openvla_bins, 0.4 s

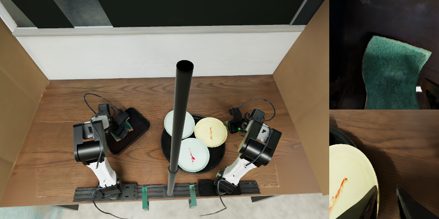R 358 79 1065, -36 -10 93, 91 -25 32, 24. L -252 111 1077, 24 22 95, 79 52 -32, 92. Camera 998, 1 -54 -84

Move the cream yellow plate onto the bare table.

129 127 127 129 128 128 63 128 128 128 128 127 129 255
